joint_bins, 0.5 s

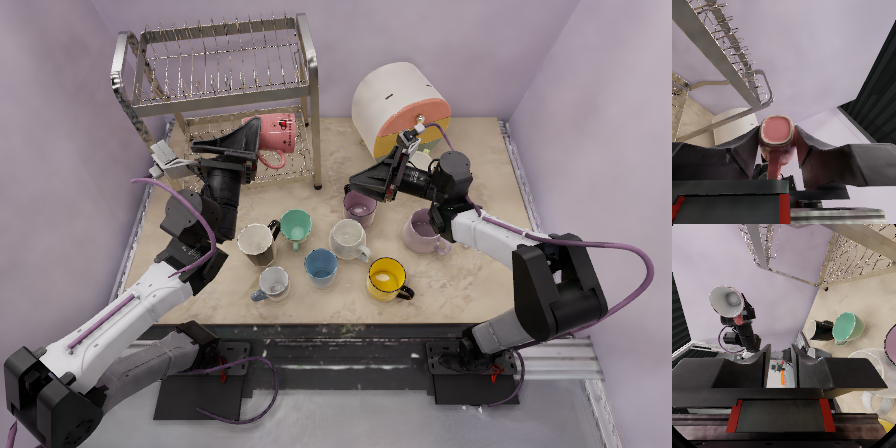R joints 18 88 46 46 -52 78, 319 -37 268, 34 94 3, 25 -6 -97, 33. L joints -33 55 42 33 -28 -66, 326 156 407, 96 -5 29, -29 -24 93, 53. Camera -114 10 858, 49 -1 -87, 0 -100 1

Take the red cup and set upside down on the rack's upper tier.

132 133 167 27 146 60 98 155 153 182 97 148 161 34
